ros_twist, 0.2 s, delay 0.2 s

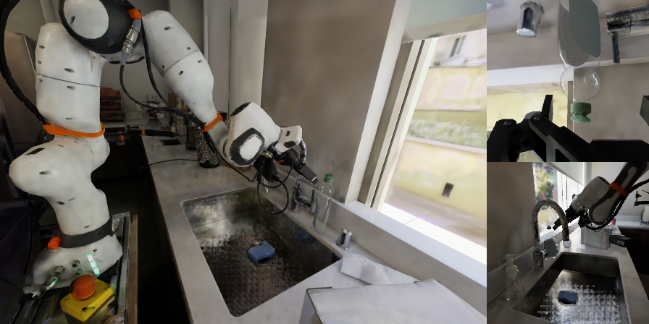R 673 -163 225, 73 -15 -66, 19 98 -1, 87. Camera 179 -613 490, 43 84 -33, 89 -44 5

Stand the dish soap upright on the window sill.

twist: {linear: {x: 0.001, y: 0.002, z: 0.000}, angular: {x: 0.00, y: 0.00, z: 0.00}}
gripper: {position: 0.087}
